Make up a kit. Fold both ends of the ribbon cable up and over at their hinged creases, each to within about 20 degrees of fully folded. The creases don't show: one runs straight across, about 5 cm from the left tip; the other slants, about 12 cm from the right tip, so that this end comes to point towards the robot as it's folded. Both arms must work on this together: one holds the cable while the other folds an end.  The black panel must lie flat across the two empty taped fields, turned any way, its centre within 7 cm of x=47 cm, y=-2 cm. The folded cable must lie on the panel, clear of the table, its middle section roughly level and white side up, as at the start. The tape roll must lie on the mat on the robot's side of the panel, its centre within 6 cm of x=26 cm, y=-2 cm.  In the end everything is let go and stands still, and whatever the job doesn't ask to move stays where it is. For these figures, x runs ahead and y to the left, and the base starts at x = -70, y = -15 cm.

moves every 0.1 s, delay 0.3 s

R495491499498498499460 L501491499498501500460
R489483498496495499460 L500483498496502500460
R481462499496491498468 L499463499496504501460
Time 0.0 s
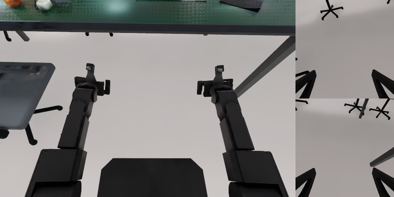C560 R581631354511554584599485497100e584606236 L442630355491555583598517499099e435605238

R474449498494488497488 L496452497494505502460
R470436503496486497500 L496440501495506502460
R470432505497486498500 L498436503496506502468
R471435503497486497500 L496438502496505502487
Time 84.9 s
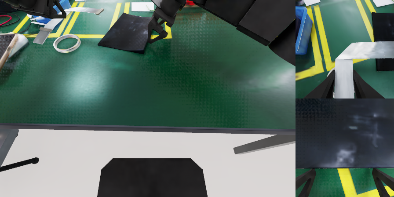C560 R503577364457590511525500597100e584531310 L430558359518577561596500473031e378515266

R494503504
R494503504
R494503504
R497503503
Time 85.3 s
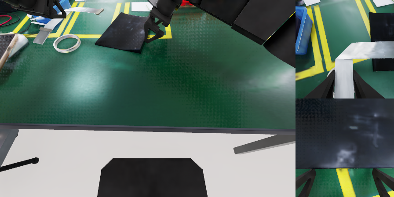C560 R500577365457590511525501597100e581531311 L430558359518577561596500473031e378515266

R500504502
R502504502
R502504502
R502504502
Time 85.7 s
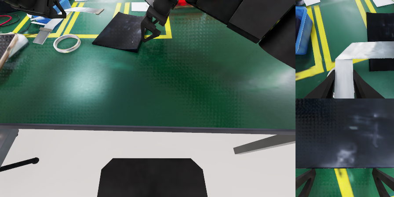C560 R498577365457590511525500597100e579530312 L430558359518577561596500473031e378515266

R502504502
R502503501
R502502501
R501502501
R501501500
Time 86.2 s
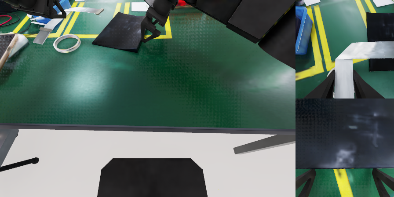C560 R498577366457590511525501597100e579530312 L430558359518577561596500473031e378515266

hold
hold
hold
R497500500
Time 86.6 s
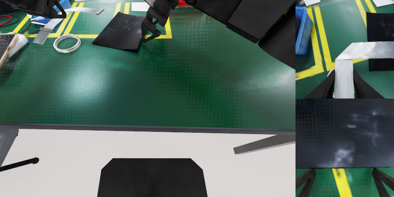C560 R499578366457590511526501597100e578530312 L430558359518577561596500473031e378515266

R494500501
R492500502
R491500502
R491500502
R491499502
R491498503
R494498502
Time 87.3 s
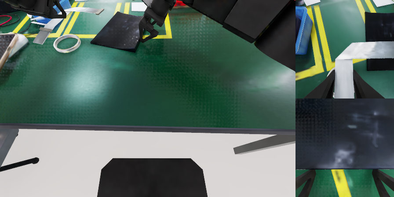C560 R496578367457590510526501597100e576530312 L430558359518577561596500473031e378515266

R496497502
R498497501
R498497502
R498497501
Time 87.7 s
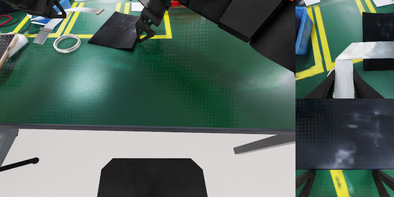C560 R494579367457590510526501597100e574530313 L430558359518577561596500473031e378515266

R498497501
R499497501
R499497501
R499498501
R500498501
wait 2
R504498500 L506502505
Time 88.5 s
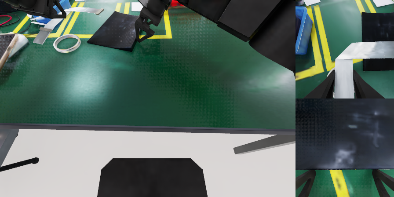C560 R494578367457590511526501597100e574530313 L430558359518577561596500473031e378515267

R507497499 L513504510
R515491496 L524507517
R522486493 L533508522
R522485494 L528509518
R524481493 L524510517
R526477490 L522511518499499501500
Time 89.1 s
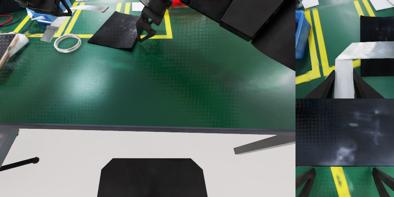C560 R496577366459590510525500597100e576529312 L435558363518576562596499473031e381516271

R530475489 L526511519
R531477487 L528511519
R531481483 L526511519e524511524
R531483481e535485485 L525511519e524512522
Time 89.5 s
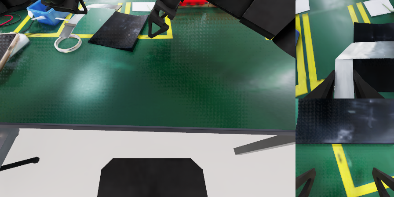C560 R508569364459590511526501597100e587527309 L446561371518577562596499473031e389519282

R519488488e523484490 L518508512
R522489488 L517505513501499500500
R524491481 L519506516
R527493480 L525509515
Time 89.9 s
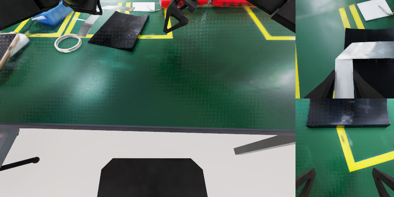C560 R520562360458590512527500596100e599523305 L456565378518577561596500472031e397522290

R522494487 L522517509
R512494490e513486491 L515524505
R504495492e507484495 L510528500
R505497495 L508526498
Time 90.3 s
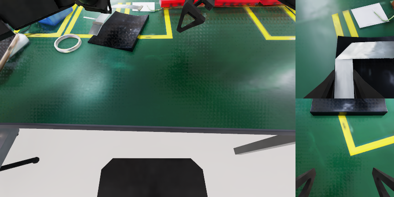C560 R528560355459590512527500596100e607520301 L463567383517576563596500474031e403524295

R503501495 L504517499
R502503494 L503511499
R502502495 L504507500499500500514
R502502495e503496498 L504505500499500501513
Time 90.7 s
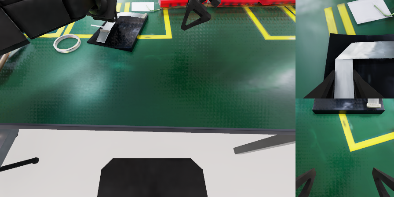C560 R528558355458590512526499597100e608516300 L464575383517576562597500474031e406527296

R502503497e502496498 L504504500499500501508
R502500499 L504503500
R500497500 L504503500e502505501
R500497500 L504503500e502505501
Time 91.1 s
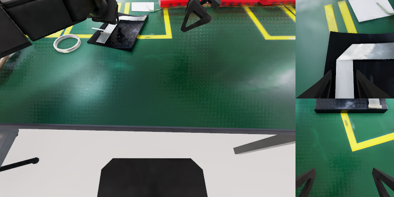C560 R528559354457590511525501597100e609516299 L464576383516577562597500475043e406528297

L505502499
L501497500
L500490500
L499482500
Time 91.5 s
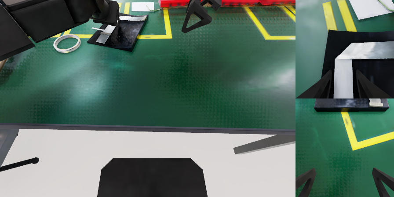C560 R529559353458590511525501597100e609516299 L465577383515577562597501475043e407529297

L489475494
Re500492500 L479468490
Re499491500 L476472493
L467481492501498500500
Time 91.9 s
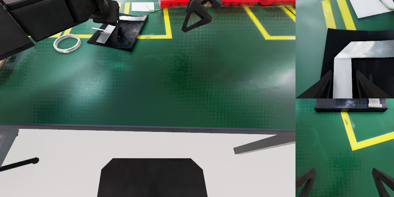C560 R529559353457590511525500597100e609515299 L466576381516579559596500474043e405528296

L467488485498499500500
L461486483499498501500
R499502499 L458488484498497501500
L462492483497498501500
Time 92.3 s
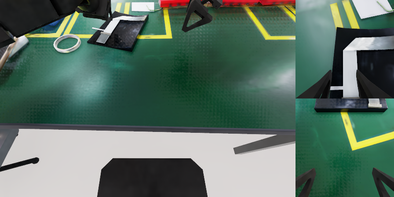C560 R529558353457590511525500597100e609513299 L457570376517580558596499474043e399525291

L462494483497498502500e478500476
L473494489e485501483
L473496490499498501500
L469504483495499502500
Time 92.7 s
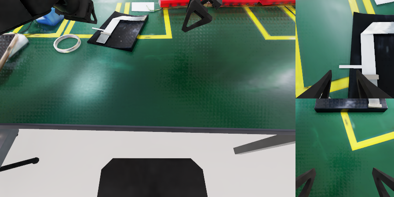C560 R529559353457590511526500597100e609513299 L445569370514583554597499476043e391523284

Re499493500 L458504480494497502500
Re499493500 L467502487496497502500
R501497501 L473502487497498502500
R500498501 L475503486496499502500
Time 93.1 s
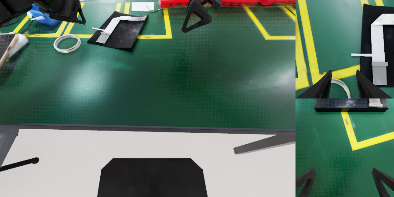C560 R528559353457590510525501597100e609513299 L434568365513586550597499477043e386522278

L469503485496497502500
L472503487497497502500
L478503489497498502500
L484503491498499502500
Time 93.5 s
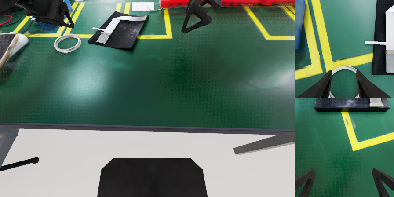C560 R529559353458590510525501597100e609512299 L426569361511588546598499479043e382521272

L484503492498498502500e494504490
L484503492498498501500e494504490
L485501494
L483497494499498501500
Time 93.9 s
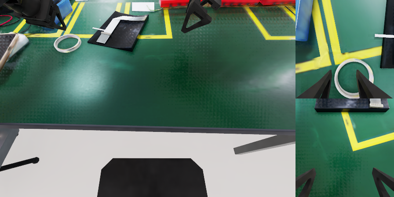C560 R528559353458590511525501597100e609512299 L422569359510589544598499480043e380520269

L484497494
L484497495
L485497496
L487498497
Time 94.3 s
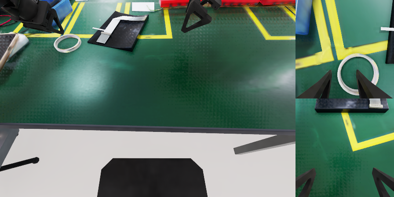C560 R528559353457590511525500597100e609512299 L420571356510591541598499479043e379521268

L490498498
L491498497
L491498498
L490498497
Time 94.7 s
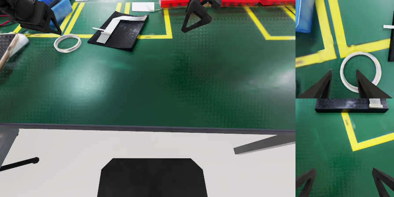C560 R528559353457590511525500597100e609512299 L418571356509591541598499480043e378521267

L492498498
L496498499
hold
hold
hold
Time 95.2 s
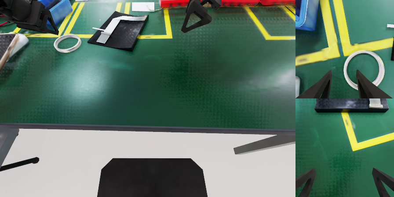C560 R528559353457590511525500597100e609512299 L416570355509591542598499481043e378520265

L500503499
L501506499
L501512498
L501515497
L501516497
L501514497
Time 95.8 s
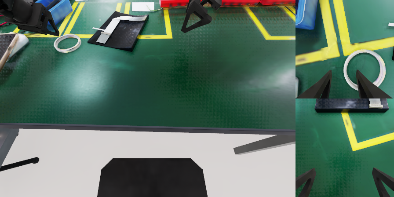C560 R528559353457590511525500597100e609512299 L416572355509591542598499481043e378521265

L501511499
L500510498
L501507499498500501494
L501505499498500501494
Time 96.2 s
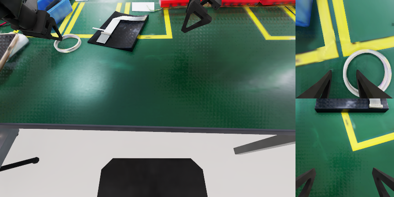C560 R528559353457590511525500597100e609512299 L416577355509590542598499481043e378523265

L502504500499501501489
L501503500500500501489
L501503501500500501489
L502501500500501500489
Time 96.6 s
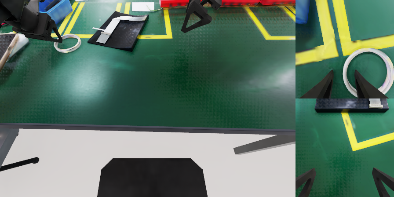C560 R528559353457590511525500597100e609512299 L416578354509591541598499481035e378523265

L501500500500500500489
L501500500500500500490
L501500500500501500492
L501500500500500500494
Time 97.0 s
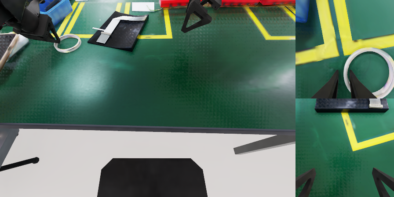C560 R528559353457590511525500597100e609512299 L416578354508591541598500481017e378523265

L500500500500500500495
L501500500500500500495
L500500500500500500495
L501500500500500500504
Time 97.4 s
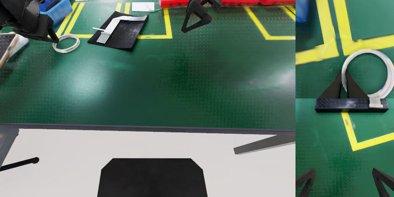C560 R528559353457590511525500597100e609512299 L416578354508591541598500481007e378523265

L500496500
L501492500
L500486500
L500480500
L502481502
L503488502
L501494501
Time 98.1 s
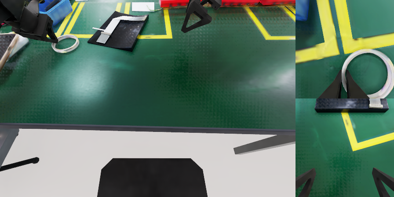C560 R528559353457590511525500597100e609512299 L416576354507592539598500482007e378523265

L501493501
L501494501
L501494501
L500494501
L500495501
L499498500
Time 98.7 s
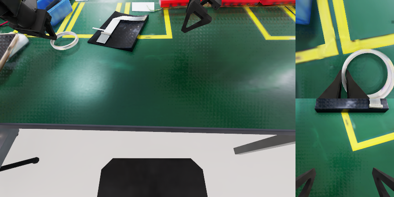C560 R528559353457590511525500597100e609512299 L416575354508591540598500481007e378522265

hold
hold
hold
hold
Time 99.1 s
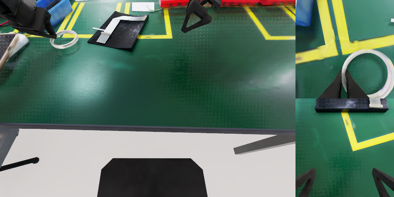C560 R528559353457590511525500597100e609512299 L417574354508591541598500481007e378522265

L507496496
L515492491
L527489486500504500500
L533488484500507500500
L533490484501507500500
L535494484501508500500
L538498482500511500500
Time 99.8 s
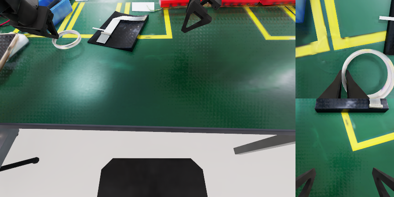C560 R528559353457590511525500597100e609512299 L424571349509592539598499480007e377521265

L538499482501512501500
L540501482500512501500
L543503482500513500500
L543504482500514500500
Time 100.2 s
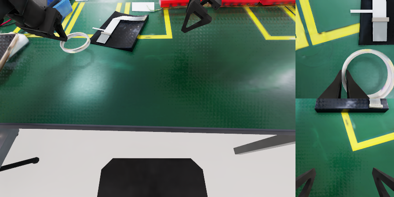C560 R528559353457590511525500597100e609512299 L435568342513591540595500470007e378521266

L540510481499512501500
L539515481499509501500
L530514486499507500500
L524518488498505500500
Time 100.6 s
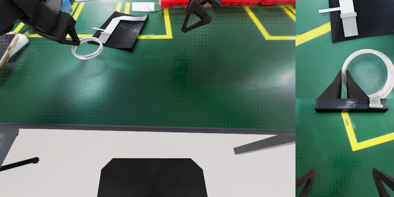C560 R528559353457590511525501597100e609512299 L448568336518591538590500457007e379522268

L520525489
L521527489498503500500
L517524490498504500500
L508517494498503501500
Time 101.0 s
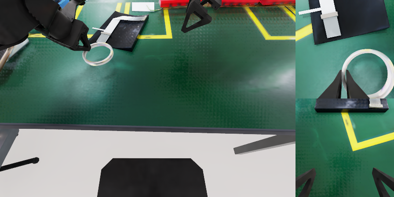C560 R528559353457590511525501597100e609512299 L454571334519590539589500455007e381524271

L507512496
L507509498499502500529
L507509498499501500529
L506509497498501501518
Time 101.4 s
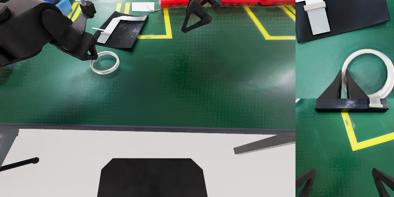C560 R528559353457590511525501597100e609512299 L457576331520590538588500453007e383526273

L507507497
L507507498
L507507498
L504505498
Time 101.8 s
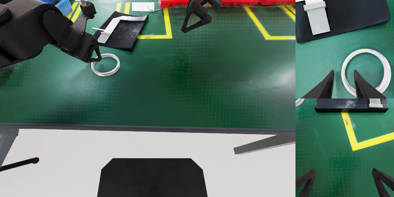C560 R528559353457590511525501597100e609512299 L457576332520590538589500454035e383527273

L502504499
L502502499
L501496499
L500489500
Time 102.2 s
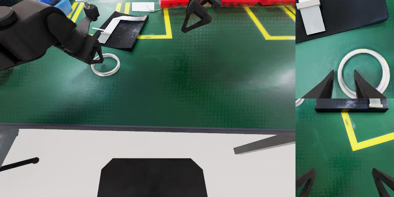C560 R528559353457590511525501597100e609512299 L459578331520591537588500452035e384527274

L494477501
L490467501
L476455503504500499500
L460454502504498499500
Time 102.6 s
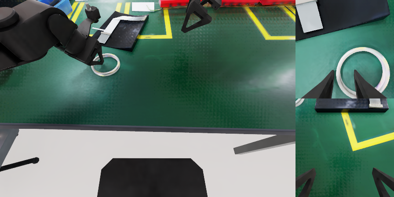C560 R528559353457590511525501597100e609512299 L459578329519593533588499452035e383526273

L459463502503496500500
L470471503503497500500
L485482503502498499500
L489488504502497499500
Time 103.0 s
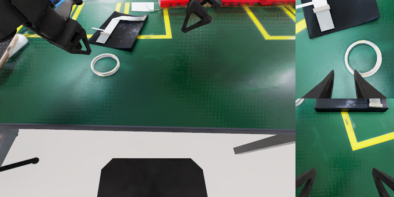C560 R528559353457590511525501597100e609512299 L451566329521592534586499450035e379521268

L493492503
L493492503
L493492502
L493492502
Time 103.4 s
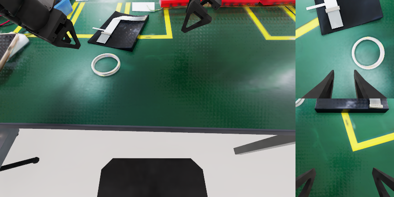C560 R528559353457590511525501597100e609512299 L448562329521592534586499450035e377518264

L494493502
L497496501
L498498501
L499498501
L499499500
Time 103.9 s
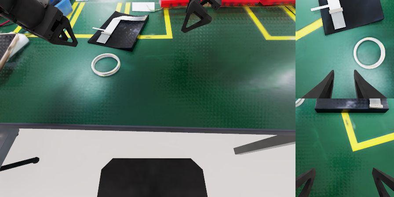C560 R528559353457590511525501597100e609512299 L446560329521591536587499451035e376518263

hold
hold
hold
hold
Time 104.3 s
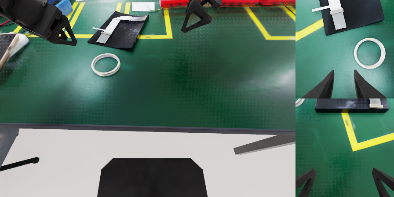C560 R528559353457590511525501597100e609512299 L446560329521591536587499451035e376518262

hold
hold
hold
hold
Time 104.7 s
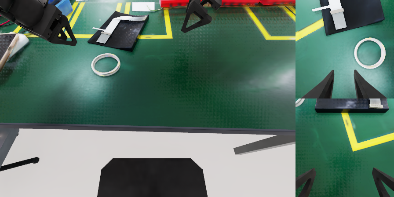C560 R528559353457590511525501597100e609512299 L446560329521591536587499451035e376518262

hold
hold
hold
hold
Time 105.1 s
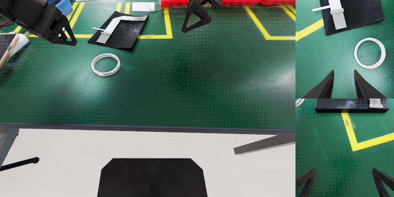C560 R528559353457590511525501597100e609512299 L446560329521591536587499451035e376518262

hold
hold
hold
hold
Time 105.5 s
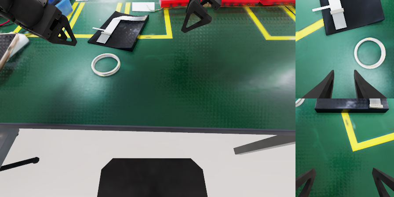C560 R528559353457590511525501597100e609512299 L446560329521591536587499451035e376518262

done
